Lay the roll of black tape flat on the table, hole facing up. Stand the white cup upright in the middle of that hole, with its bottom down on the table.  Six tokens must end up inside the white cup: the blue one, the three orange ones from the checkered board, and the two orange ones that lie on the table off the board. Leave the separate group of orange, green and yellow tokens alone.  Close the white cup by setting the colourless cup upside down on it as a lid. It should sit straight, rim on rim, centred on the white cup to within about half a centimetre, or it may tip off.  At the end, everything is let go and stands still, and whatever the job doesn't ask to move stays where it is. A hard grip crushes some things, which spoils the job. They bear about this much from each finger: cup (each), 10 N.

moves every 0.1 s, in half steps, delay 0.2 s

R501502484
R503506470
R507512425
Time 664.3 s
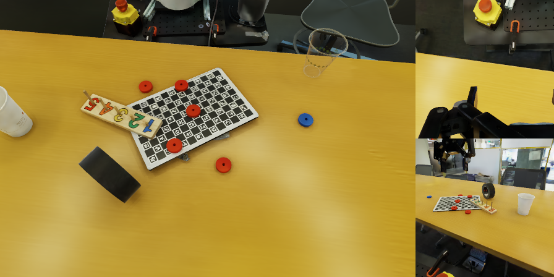C563 R443575392488595530599511505084e470485486

R510518384
R516524345500494497500
R520532322498488496500
R520536311495476490500
R520536308494464486500
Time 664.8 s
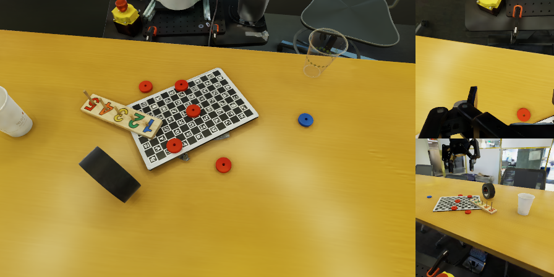C563 R444578375487595527599512508084e469484473

R517534308492456485500
R516530310491452483500
R519530310489450482500
R519530310489450482500
R519532310489450482500
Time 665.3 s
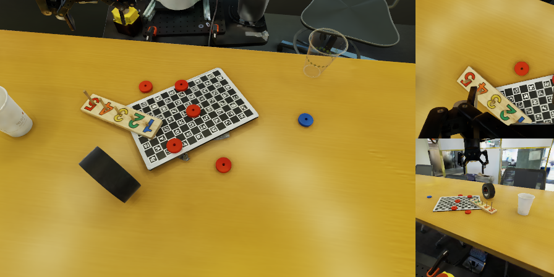C563 R446585343488598518594506532084e468488446

R519534310488448483500
R519536307488448483500
R517538306487448482500
R514540311487450482500
R510542318487452482500
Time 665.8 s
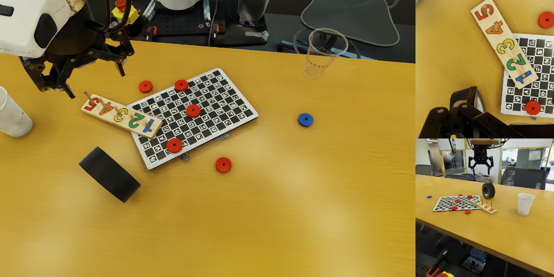C563 R450591312492599508580502560084e466499424

R509540353490462485500
R507536384492470488500
R506520426497482489500
R506506459500490492500
R505494480501494493500
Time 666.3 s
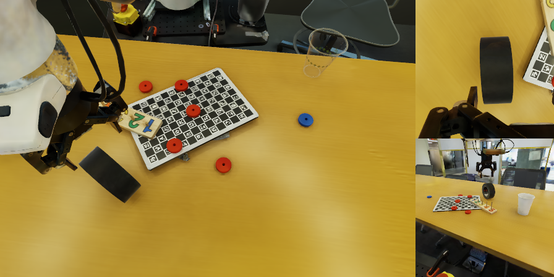C563 R451599288497600501564502577084e464513407

R507488493501496493500
R508488497503496494500
R508490500503496494500
R504494498
hold
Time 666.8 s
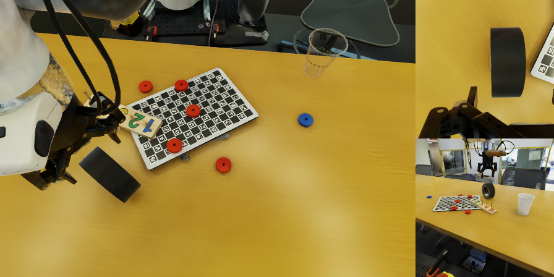C563 R451598285499600501563500578084e463518404

hold
hold
hold
hold
hold
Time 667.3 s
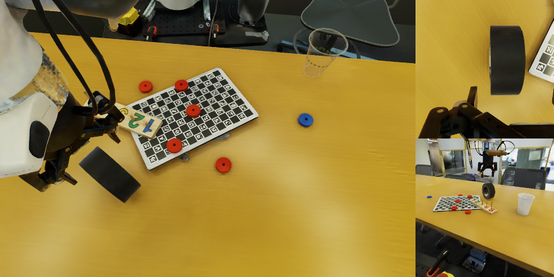C563 R451599285500600501562499578084e462519403

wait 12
R497506506
R492514509
R486534512
R481552515499498501500
R482568511
R486576506
R490566502
R493554499
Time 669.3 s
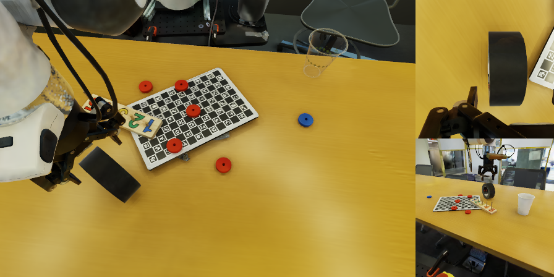C563 R450606287500600503562498578084e462519403

R494534495
R493520493496498502500
R493512490496498502500
R493510490494498500500
R493510490494498500500
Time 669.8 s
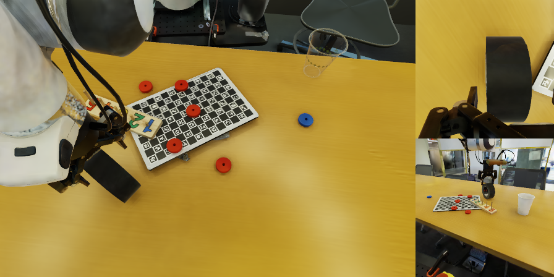C563 R450611288501600503562497578084e462519403

R493510490494498500500
R496510493
R498508496
R500506497
hold
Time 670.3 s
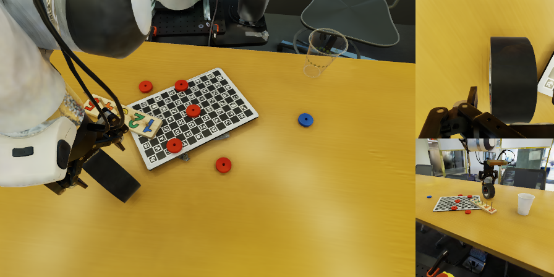C563 R449612287500600501561499579084e461519403

hold
hold
hold
R500498500500500500460
R500498500500500500460
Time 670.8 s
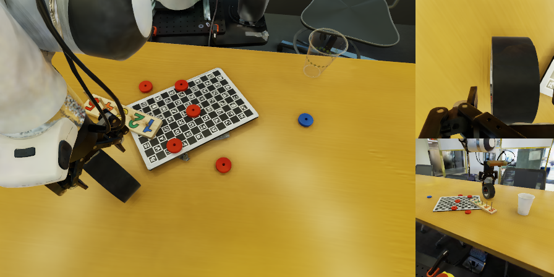C563 R449613287500600501561499579084e461519403

R500498500500500500460
R500498500500500500460
R500498500500500500460
R500498500500500500460
R501500501500500500460
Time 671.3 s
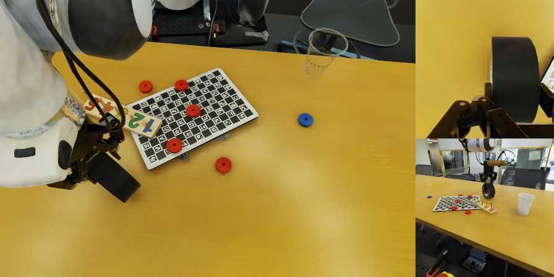C563 R449613287500600501561499579048e461519403

R501500501500500500460
R501498501500500500460
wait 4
R499490501499506507490
R499482501498512511490
R489460506492528526490
R479440511487542540490
